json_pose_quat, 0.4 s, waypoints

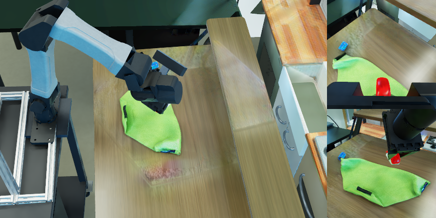R 347 -35 93, 38 56 -73, 76 -64 -9, 24. Camera 327 -878 1148, 2 62 -79, 100 -3 0
{"arm": {"position": [0.347, -0.035, 0.093], "rotation": [0.194, -0.850, -0.378, -0.311], "gripper": 0.024}}

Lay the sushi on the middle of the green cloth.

{"arm": {"position": [0.337, -0.021, 0.087], "rotation": [0.236, -0.742, -0.552, -0.298], "gripper": 0.013}}
